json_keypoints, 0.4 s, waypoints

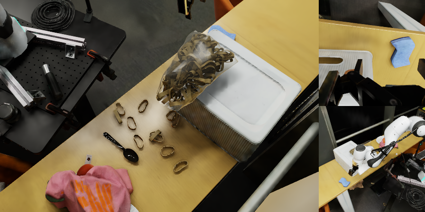R 573 414 166, 23 7 -97, 12 99 10, 89. Camera 821 -320 900, -21 40 -89, 87 49 1
{"arm": {"points": [545.0, 406.0, 282.7, 566.5, 360.5, 161.0, 579.1, 468.0, 171.6]}}

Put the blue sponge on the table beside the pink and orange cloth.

{"arm": {"points": [625.7, 492.2, 161.6, 655.3, 440.1, 44.3, 662.5, 548.5, 48.3]}}
